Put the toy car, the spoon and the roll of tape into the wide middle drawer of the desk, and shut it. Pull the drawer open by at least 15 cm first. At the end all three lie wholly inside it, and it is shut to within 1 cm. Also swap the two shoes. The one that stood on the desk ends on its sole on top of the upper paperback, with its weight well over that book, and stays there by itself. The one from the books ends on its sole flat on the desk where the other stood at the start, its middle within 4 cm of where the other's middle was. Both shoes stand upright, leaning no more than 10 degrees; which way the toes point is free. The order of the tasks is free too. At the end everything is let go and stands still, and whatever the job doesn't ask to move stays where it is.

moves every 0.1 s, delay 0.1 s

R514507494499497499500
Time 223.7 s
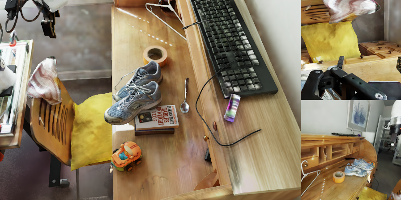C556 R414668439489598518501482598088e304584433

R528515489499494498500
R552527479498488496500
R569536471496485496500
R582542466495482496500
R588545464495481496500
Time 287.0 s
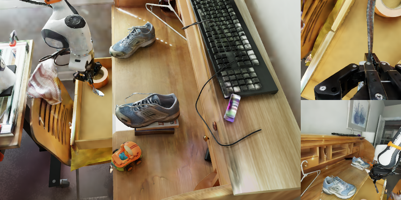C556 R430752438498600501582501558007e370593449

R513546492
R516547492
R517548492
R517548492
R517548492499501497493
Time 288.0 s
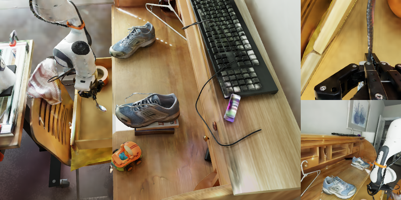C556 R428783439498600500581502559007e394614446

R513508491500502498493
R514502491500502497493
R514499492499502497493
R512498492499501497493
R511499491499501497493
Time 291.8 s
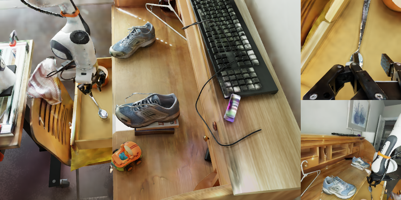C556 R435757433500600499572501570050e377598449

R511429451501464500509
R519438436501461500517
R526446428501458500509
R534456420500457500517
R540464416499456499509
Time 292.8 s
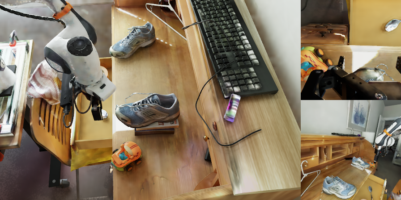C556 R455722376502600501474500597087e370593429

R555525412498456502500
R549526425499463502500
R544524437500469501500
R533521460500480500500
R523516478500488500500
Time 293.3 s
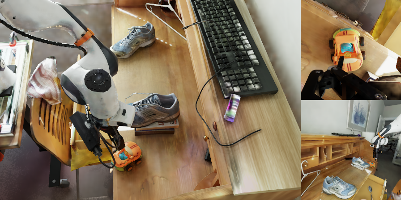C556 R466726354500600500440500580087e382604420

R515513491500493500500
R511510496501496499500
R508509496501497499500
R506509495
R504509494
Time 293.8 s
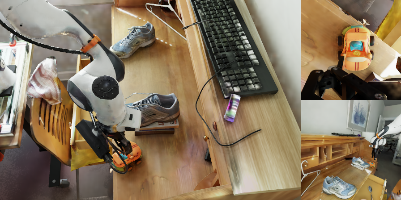C556 R469728352500600500436500577087e385608417

R502507496
R502504497
R502501500
R502499501
R501498501
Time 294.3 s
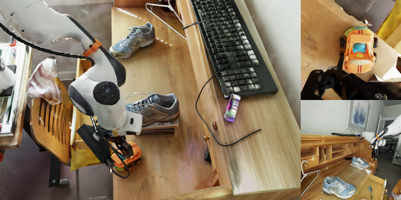C556 R470730351500600501436499577087e386610416

hold
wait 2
R499513498
R500527496499501500500
R500544496
R500556496
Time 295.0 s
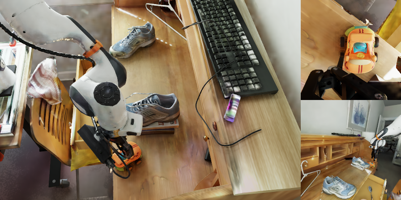C556 R470736351500600500436500577087e388612415

R500553497
R501544497
R503526497
R504511497
R505502497
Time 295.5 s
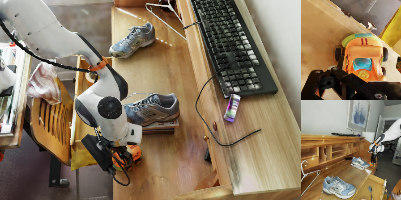C556 R469749351499600500437499577087e392618413

R504499498
R503500498
R502501499
hold
hold
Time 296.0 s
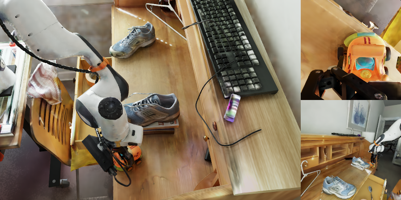C556 R470749350500600500436500577087e392619413

hold
hold
hold
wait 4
R499499500500500500460
R499499500500501500460
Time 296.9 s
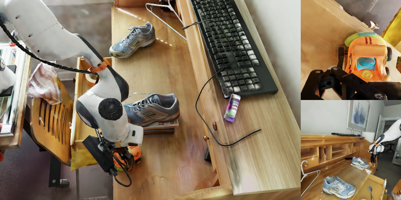C556 R470749350500600500436500577080e392619412

R499499500500500500460
R498500501500500500460
R497501502501500501460
R497502501500500501460
R497502501500500501460
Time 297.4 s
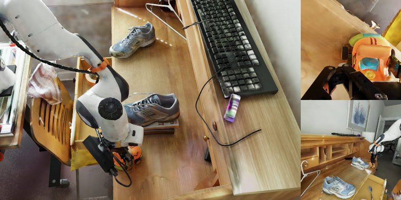C556 R471749350501600500436501577063e392619412

R497502501500500501460
R497502501
R497501501
R497501501
R497501501
R501489499
R505477497
R504464497501504501490
R504452497500508500490
R495438502499513500490
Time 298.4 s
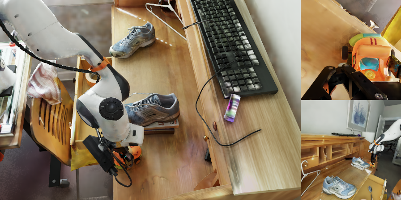C556 R471744349500600501439499580063e390616414

R486429509499516500490
R468429521499519500490
R453433531499521500490
R438443544499524500490
R428452553499525500490
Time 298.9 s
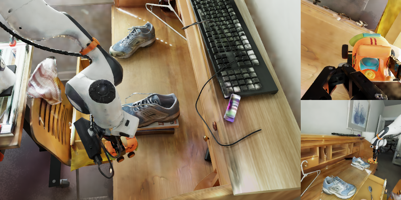C556 R463726354499600500458499591063e381604419

R430466561499525499490
R436477565499524497490
R447493570499524497490
R456504572499523496490
R466518570498523496490
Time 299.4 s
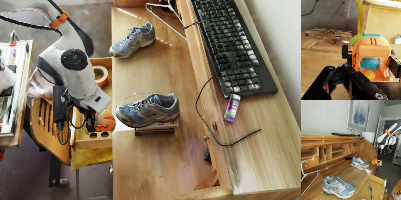C556 R441724381497600501490498599063e364589429

R474527567498523496490
R483535552498520496490
R490540539498516496490
R498541520499511496490
R503544507499507497490
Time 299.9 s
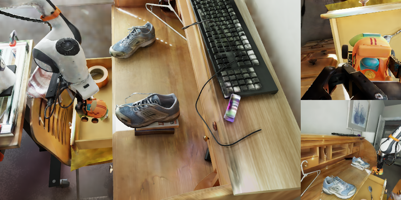C556 R433738399498600501509499600063e364589432

R508544498499504497490
R510544494499501498490
R512543492
R515543492499500497490
R516543492499500497490
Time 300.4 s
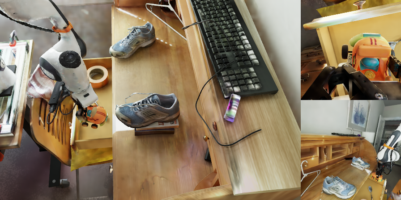C556 R431758401497600501512499599063e378598431

R516543493499500497490
R516542493499500497490
R515541493499500497490
R510537495499500497490
R505533497499500497490
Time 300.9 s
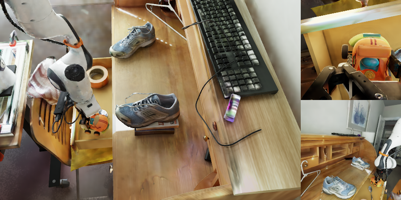C556 R430774401497600501512500599063e389609427

R503525497499500496490
R504518498499500496490
R508508496499500496490
R512501495499500497490
R510500495
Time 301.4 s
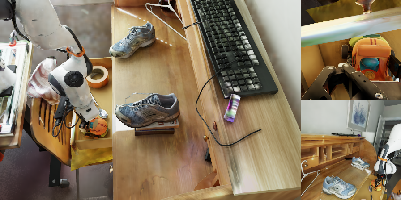C556 R428780401498600500512500599063e393614423

R510500495
R509500495
R509500495
R508500496
R506500496
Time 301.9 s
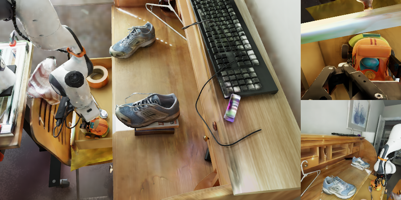C556 R430780401499600500512500599063e393615423

R503500497
R501499498
hold
hold
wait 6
R499499500500500500525
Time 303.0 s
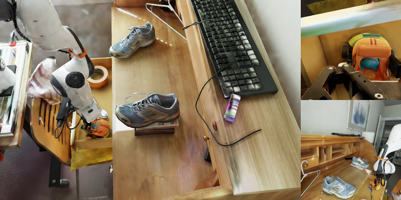C556 R431781400500600499512501599063e393615423

R499499500500500500525
R499499500500500500525
R499499501500500500519
R500499502501500500509
R500499502
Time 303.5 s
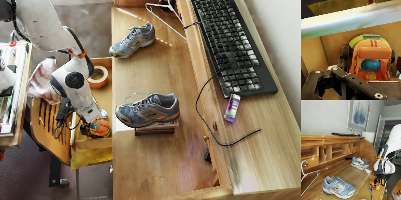C556 R430781399500600499513501599088e393615423

R500499502
R500499503
R501499503
R500499502
hold
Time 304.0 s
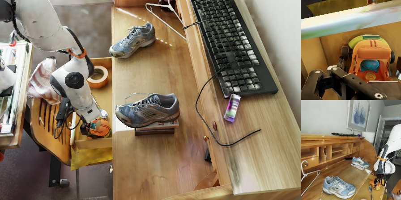C556 R430781400500600500512500599088e393615422

hold
R497487500
R493476500
R493460500
R494447500
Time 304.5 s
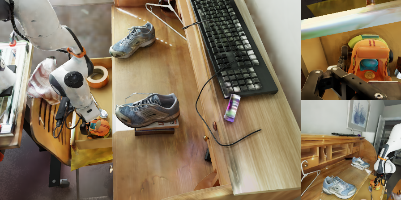C556 R430776399500600500513500599088e389610424

R493441501500497501489
R492439503501495502489
R481448504501493504472
R471457504502492505482
R454471503502489507460
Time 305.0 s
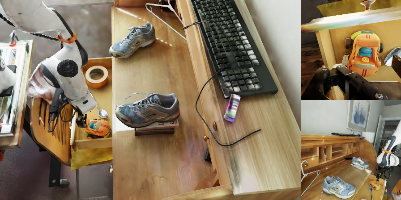C556 R426759399498600501504499600061e378598428

R442482502503486507466
R434498503504483508460
R432511505504482508460
R442524505504483507464
R454533505504484505474
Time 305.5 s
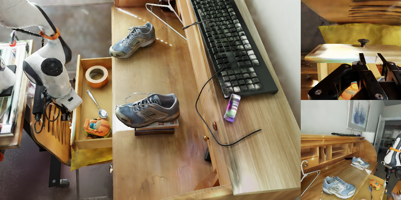C556 R404760401488599505486493599016e373595426

R473544502502489503484
R487552499501494501494
R497556497
R503557497
R506543496
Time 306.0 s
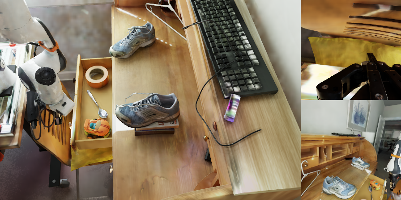C556 R395774403486599506477490597000e380602419

R508529496
R508516496
R509508496
R508504497
R506504497
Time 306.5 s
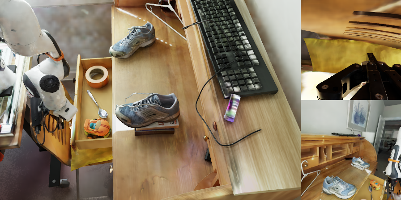C556 R397780403486599507477490597000e386610414

R504504497
R502504498
R501503499
R500502500
hold
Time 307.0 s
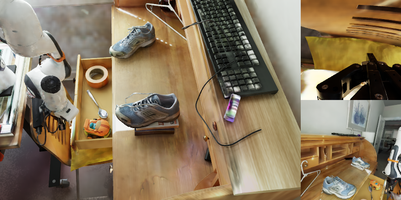C556 R397781402486599506477491597000e386611414

hold
hold
hold
R515499502498502496500
R529499503497503492500
R544500506496504487500
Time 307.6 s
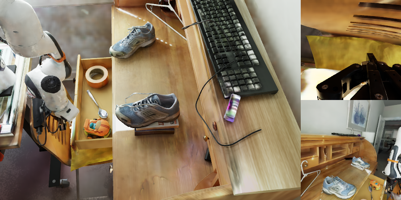C556 R401781402489599504477493597000e387612413

R551501507496506485500
R561501508496507483500
R568500508496507482500
R572500509496507481500
R573499508496507480500
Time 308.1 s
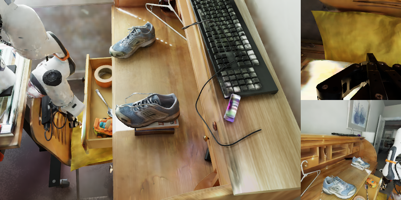C556 R417781403507600498482503598000e389616410

R573499508497507480500
R572499508497507480500
R563500507498505484500
R554500506499503488500
R545500505500502493500
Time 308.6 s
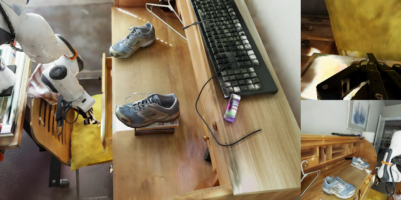C556 R438781405527596491490512599000e393623409

R539500505501501495500
R532500504501501497500
R527500504
R523500503
R521500503
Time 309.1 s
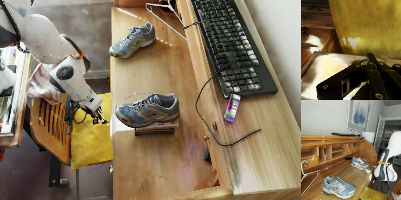C556 R446781405530595492490512599000e395625410

R520500503
R519500503
R517500503
R514500502
R511500502
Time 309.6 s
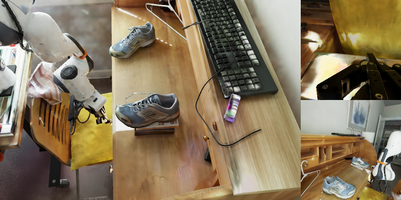C556 R449781406530595491491512599000e395625412

R510500502
R509500502
R509500502
R508500502
R507499502
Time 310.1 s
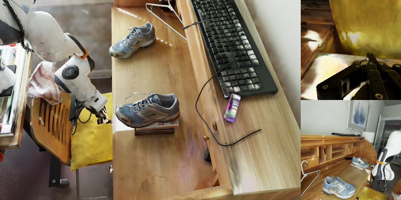C556 R450781406529595491492512599000e396625412

R507498502
R507498502
R507498502
R507497502
R507497502
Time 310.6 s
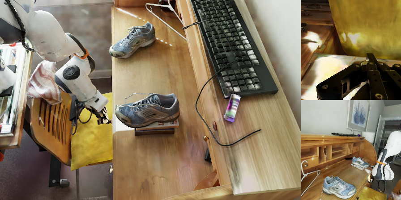C556 R450782406529595491492511599000e396624413

R507497502
R507497502
R507497502
R497497501
R488497500
R482481501
R477465503
R471441507500499500514
R464421511500498501509
R463413522500495504518
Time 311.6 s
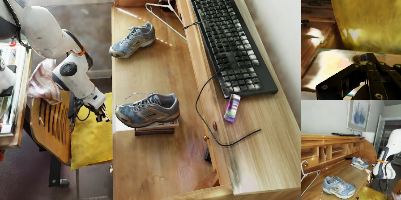C556 R450772406532594491492512599011e391616417

R462412531500493507509
R471417546499491509523
R479422557498490510514
R488436563499489509527e431454577
R490451557499492508518e442467556
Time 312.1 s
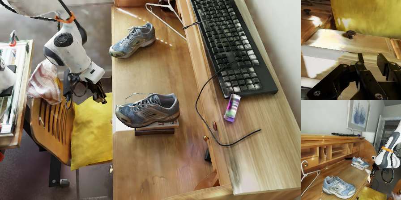C556 R449746420527596493481513597034e374595437

R498453568500491510514e446474542
R506454579500490511522e453479531
R514453588500489511514e462484523
R521456594500488511527e474491520
R524462589499489511517
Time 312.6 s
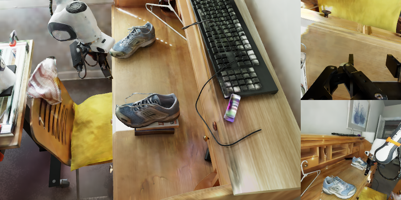C556 R458727454518598498466509594066e362589453

R524475576498490510525
R527484565497490510519
R530494563496490510510
R533501567497490510500
R535507570497490509500
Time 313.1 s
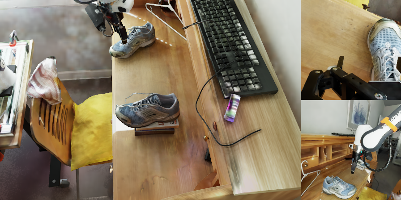C556 R470715487509600501452504588088e363593463

R537510571498489509500
R534513557498490509500
R530515542498492508500
R522517518498495506500
R514517500499497505500e523519504
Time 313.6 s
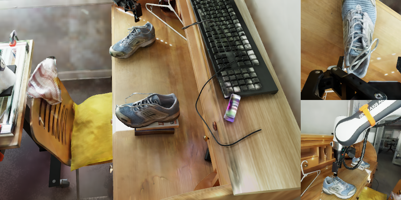C556 R480714511504600500444502583088e371602474

R507517490500498504500e517511497
R503515485500499504500
R500513483500499504500
R499513485499499504500
R499512488
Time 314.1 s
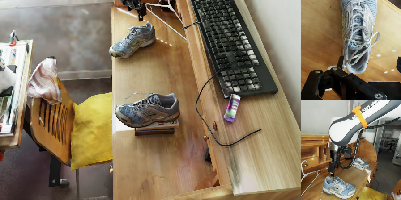C556 R482715509501600500443500582088e375605475

R499509492
R499505497
hold
hold
hold
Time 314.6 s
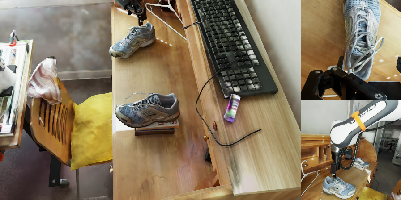C556 R481718508499600500442500582088e376606474

hold
hold
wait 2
R500512498
R501524497500499500500
R501539497
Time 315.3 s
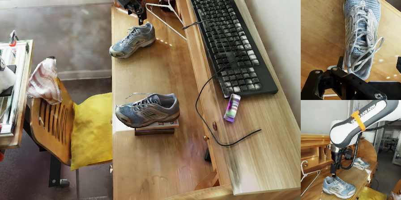C556 R481719507499600499442500582088e377607475

R502551498
R503555500
R503554502502500498500
R503543503503500498500
R503533503503500498500
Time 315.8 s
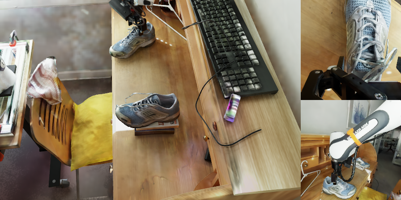C556 R481737506498600497441502581088e381613478

R503519503504500498500
R504509504504500498500
R504503504504500499500
R503501504504500499500
R503501504503500499460
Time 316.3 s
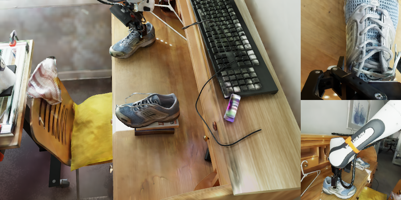C556 R481741506499600497441502581088e383616479

R502501504503500499460
R502501503503500499460
R501501502502500499460
R499502503501500499460
R499502503501500499460
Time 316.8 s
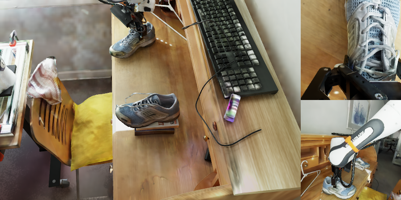C556 R482741506499600499441501581072e383616478

R499502503501500499460
R499502503
R499502503
R499502503
R499502502
R504489504
R508476506
R509466505501501500490
R508457501500502500490
R505448486500504501490
